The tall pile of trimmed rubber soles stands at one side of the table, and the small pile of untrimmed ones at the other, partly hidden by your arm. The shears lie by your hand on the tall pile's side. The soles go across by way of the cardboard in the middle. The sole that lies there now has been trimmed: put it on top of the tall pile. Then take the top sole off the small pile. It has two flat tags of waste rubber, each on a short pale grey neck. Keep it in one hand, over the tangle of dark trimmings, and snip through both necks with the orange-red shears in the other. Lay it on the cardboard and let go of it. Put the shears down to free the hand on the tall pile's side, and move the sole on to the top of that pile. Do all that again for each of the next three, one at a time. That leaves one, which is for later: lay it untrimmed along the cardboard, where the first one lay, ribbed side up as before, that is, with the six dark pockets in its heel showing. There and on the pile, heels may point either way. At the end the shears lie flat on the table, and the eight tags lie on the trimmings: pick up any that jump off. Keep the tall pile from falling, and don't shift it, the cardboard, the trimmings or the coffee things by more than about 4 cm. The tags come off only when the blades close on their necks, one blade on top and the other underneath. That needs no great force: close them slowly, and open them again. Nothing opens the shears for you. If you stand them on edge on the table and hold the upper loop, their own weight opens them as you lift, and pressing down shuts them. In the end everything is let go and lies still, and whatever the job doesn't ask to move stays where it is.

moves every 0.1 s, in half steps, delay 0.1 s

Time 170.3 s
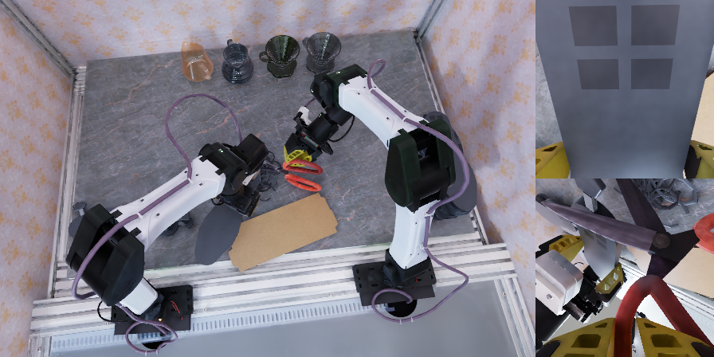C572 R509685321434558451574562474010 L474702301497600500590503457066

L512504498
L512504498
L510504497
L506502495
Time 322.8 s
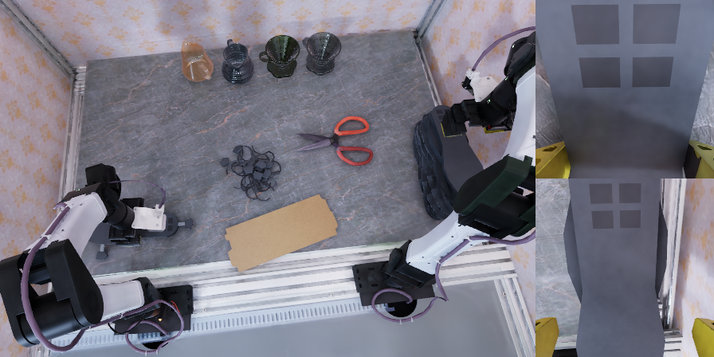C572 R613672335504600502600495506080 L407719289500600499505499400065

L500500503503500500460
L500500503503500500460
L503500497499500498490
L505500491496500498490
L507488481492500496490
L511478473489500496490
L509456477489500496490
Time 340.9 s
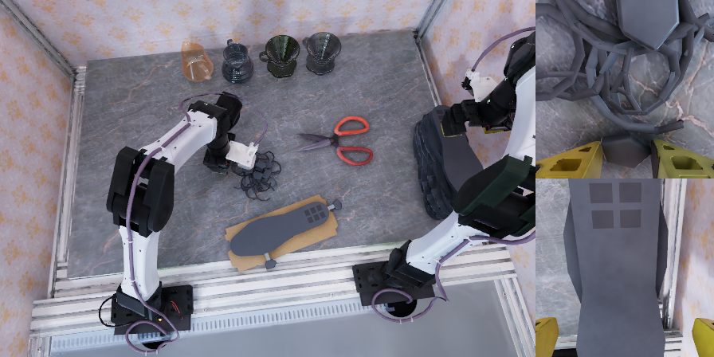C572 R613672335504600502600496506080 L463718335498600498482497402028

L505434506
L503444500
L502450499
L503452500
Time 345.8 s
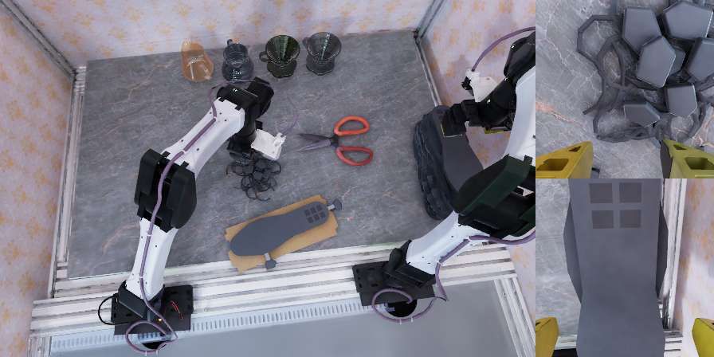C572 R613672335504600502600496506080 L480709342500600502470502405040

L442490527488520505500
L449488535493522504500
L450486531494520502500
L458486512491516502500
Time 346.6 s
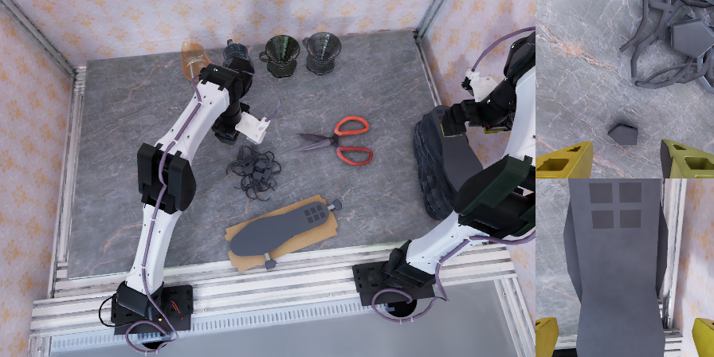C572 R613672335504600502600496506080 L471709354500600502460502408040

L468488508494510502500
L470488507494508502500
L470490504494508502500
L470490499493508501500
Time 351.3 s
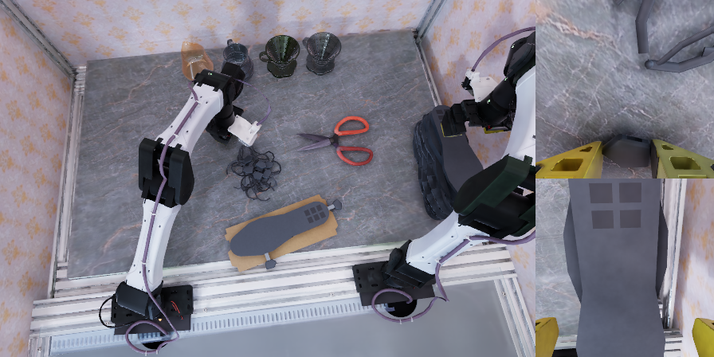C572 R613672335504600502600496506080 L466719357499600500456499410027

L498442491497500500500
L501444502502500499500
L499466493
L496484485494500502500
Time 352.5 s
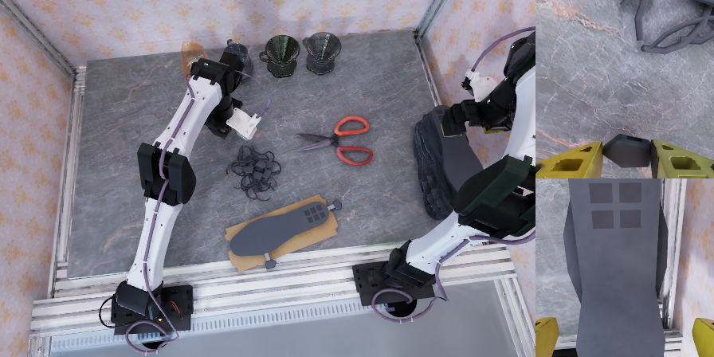C572 R613672335504600502600496506080 L466710358499600500456499410027

L502492499
L502494499
L501494502
L501492502
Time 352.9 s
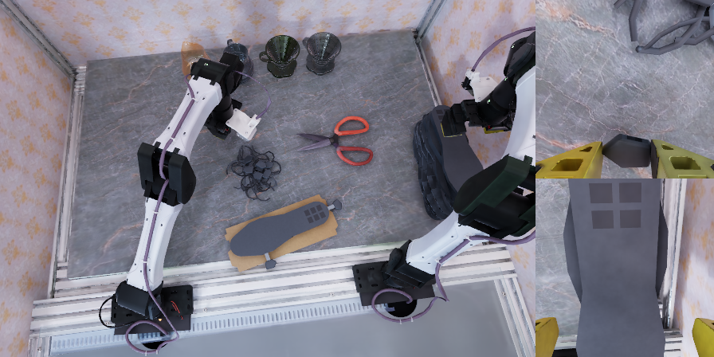C572 R613672335504600502600496506080 L465711357498600498456498410027

L504488505
L504488505
L518484487507498496500
L533480470512496495500
L541474453513494494500
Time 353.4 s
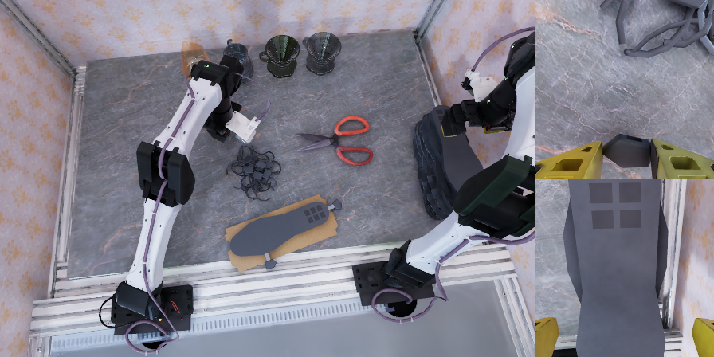C572 R613672335504600502600496506080 L465712353497600495456494410027

L559468456519492492500
L562474456518492493500
L548488470515490493500
L547498469513488494500
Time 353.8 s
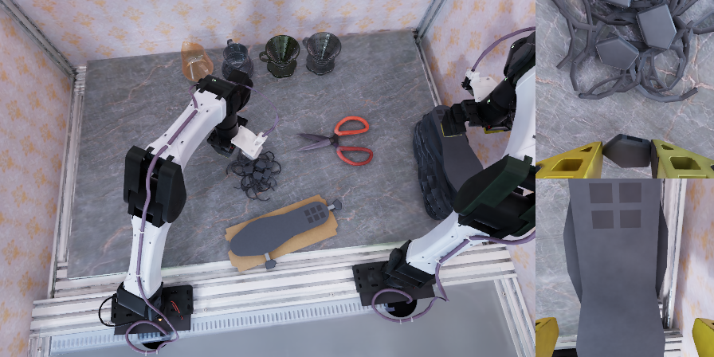C572 R613672335504600502600496506080 L470707341498600497456496410027

L548502460514486491500
L556500448514486491500
L549494472514490491500
L549500475514490491500
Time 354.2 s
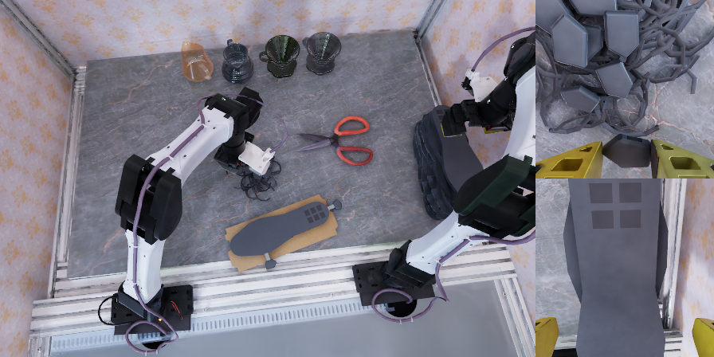C572 R613672335504600502600496506080 L475708330498600498458497409027

L543514467510488494500
L533518465506488495500
L530524480506490495500
L522528498508492494500
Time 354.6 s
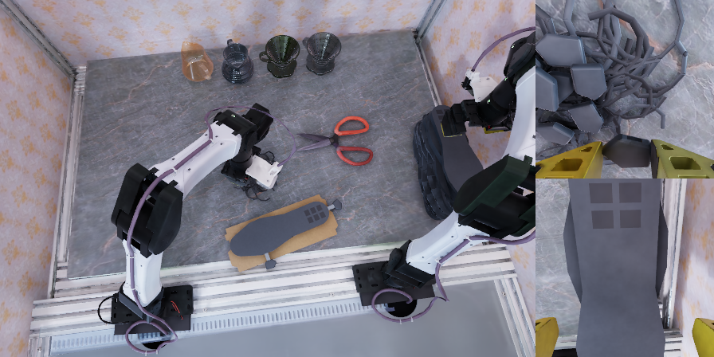C572 R613672335504600502600496506080 L479710322498600498460497408027

L513530503506492495500
L511528504505494496500
L515514511506496495500
L516510513506496495500
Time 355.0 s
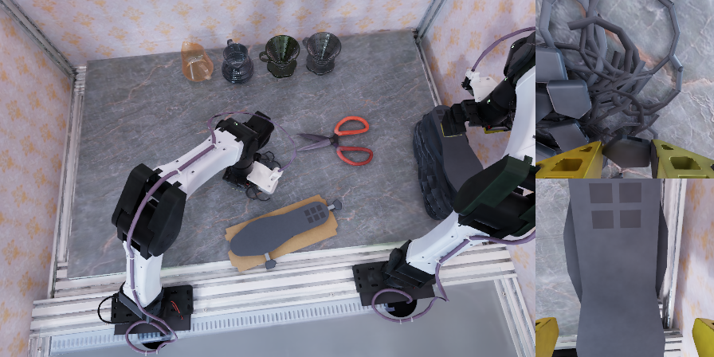C572 R613672335504600502600496506080 L479714320497600497462497408027

L516508510505496496500
L515508508505496496500
L514508507505496496500
L514508507505496496500
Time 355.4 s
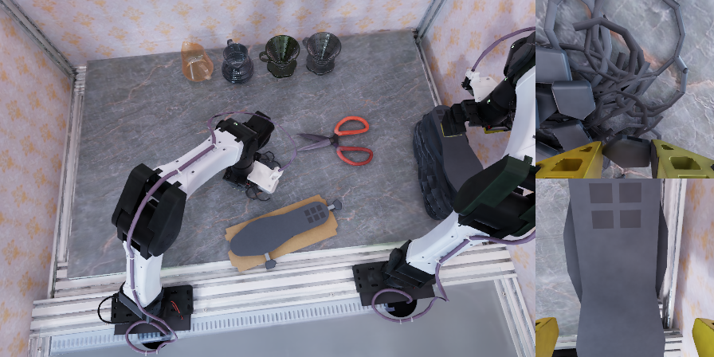C572 R613672335504600502600496506080 L479714321498600498463498407027

L512506505503498497514
L509504505502498499512
L505504503500500500507
L503504503
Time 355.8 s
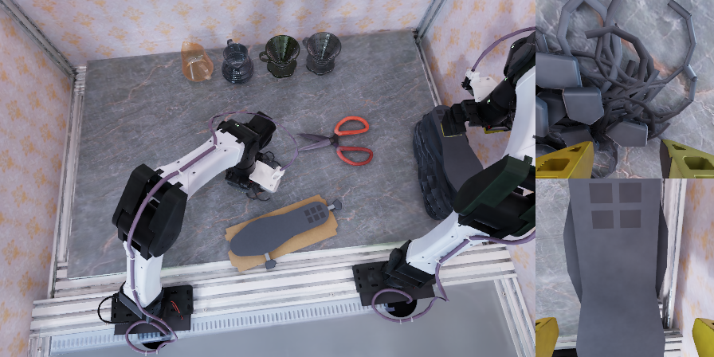C572 R613672335504600502600496506080 L481714321499600500464500407039

L501504502
L501504502
L495498494497500503500
L490492485492500506500
L484472477488500507500
L479452468485500510500
L483424470483500511500
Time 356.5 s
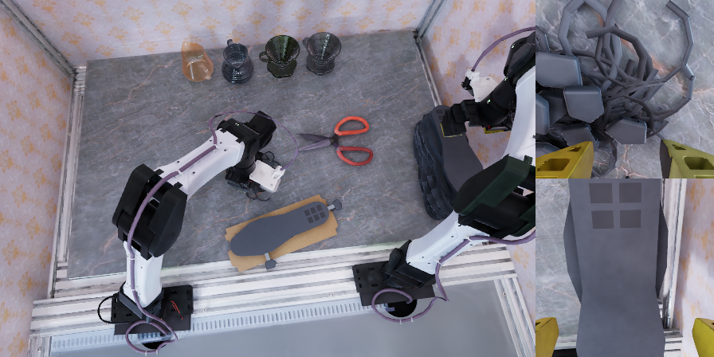C572 R613672335504600502600496506080 L481713321498600499464499407039

L487402472482500513500
L508386491488500507500
L520388502491500508500
L529416513494500505500
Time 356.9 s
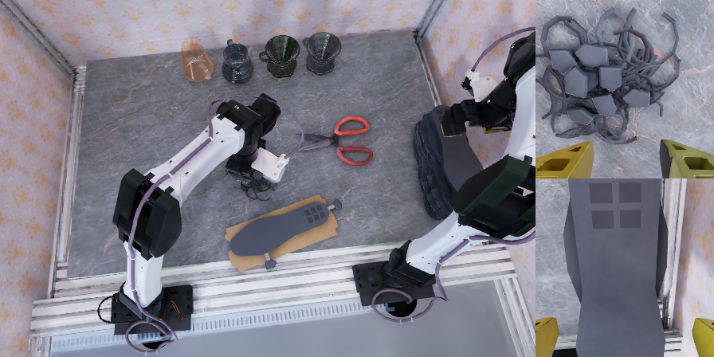C572 R613672335504600502600496506080 L484697324500600501464501407039

L530446517495500504500
L507482499490500506500
L490500485486498509500
L480510475485498510500
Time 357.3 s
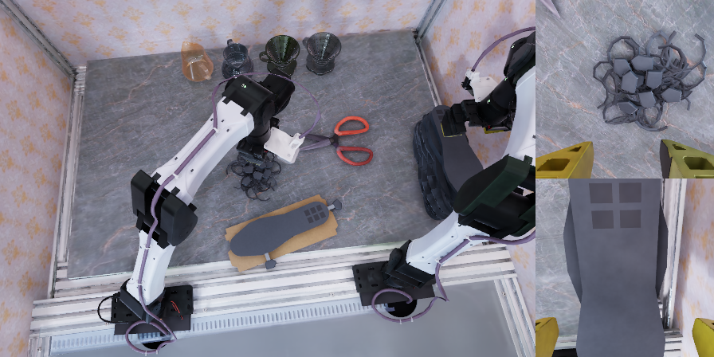C572 R613672335504600502600496506080 L491686331503600506463507407039

L482508478486498509500
L486508483488500507500
L487508485490500506500
L490508488492500506500
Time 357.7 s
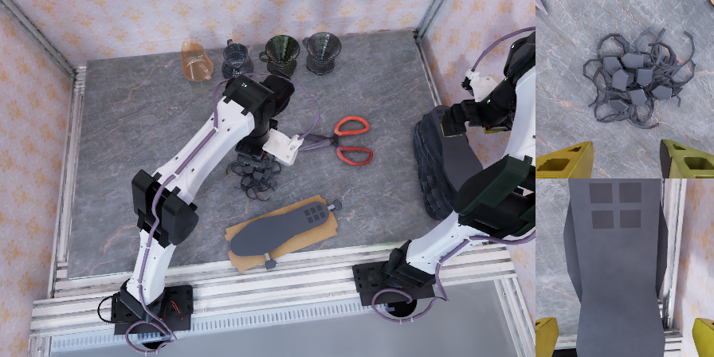C572 R613672335504600502600496506080 L490686329501600503464503407039

L492506491495500504500
L496504495
L497502500
hold
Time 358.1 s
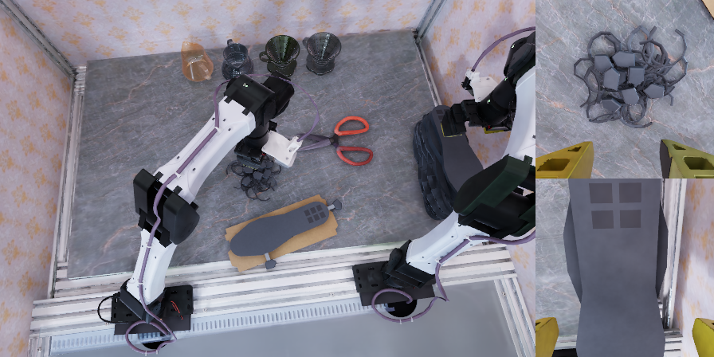C572 R613672335504600502600496506080 L489687328499600501464500407039

hold
hold
hold
hold
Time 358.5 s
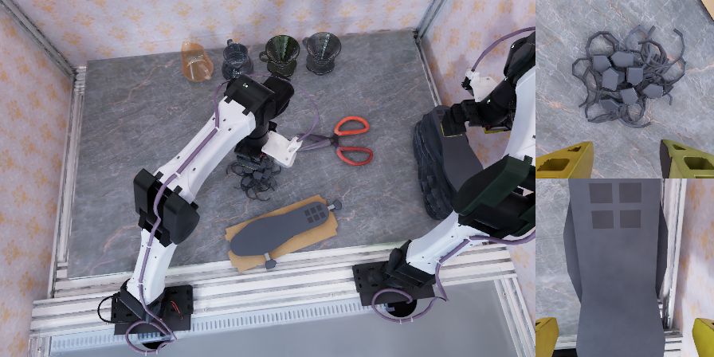C572 R613672335504600502600496506080 L489687328499600500464500407039

hold
hold
hold
hold
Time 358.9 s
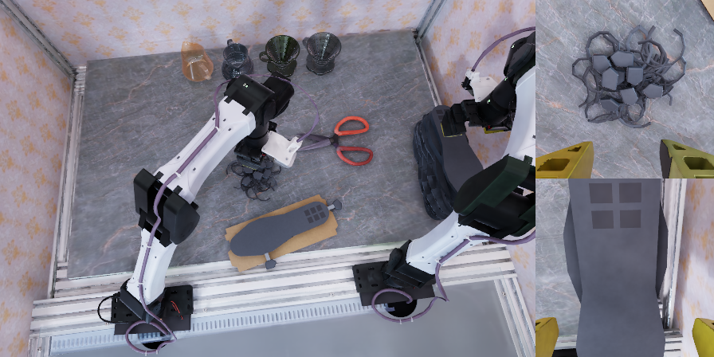C572 R613672335504600502600496506080 L489687328499600500464500407039

hold
hold
hold
hold
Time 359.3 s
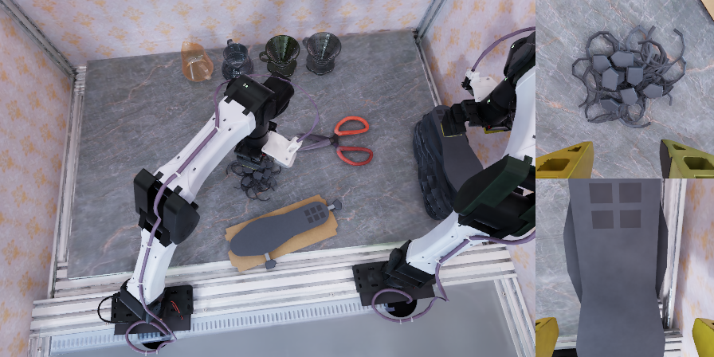C572 R613672335504600502600496506080 L489687328499600500464500407039

done
